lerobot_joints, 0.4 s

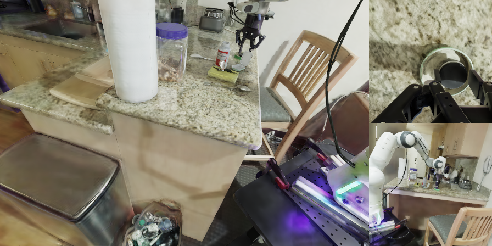R joints -7 23 0 -100 0 123 -122, 648 -78 29, 0 0 -100, -92 -40 0, 42. Camera 33 631 329, 63 -41 -66, -49 -87 8
{"j1.pos": -6.9, "j2.pos": 22.9, "j3.pos": 0.1, "j4.pos": -100.4, "j5.pos": 0.3, "j6.pos": 123.0, "j7.pos": -122.4, "grip.pos": 48}

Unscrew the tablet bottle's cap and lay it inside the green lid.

{"j1.pos": -7.0, "j2.pos": 11.6, "j3.pos": 0.1, "j4.pos": -100.8, "j5.pos": 0.4, "j6.pos": 111.9, "j7.pos": -122.4, "grip.pos": 74}
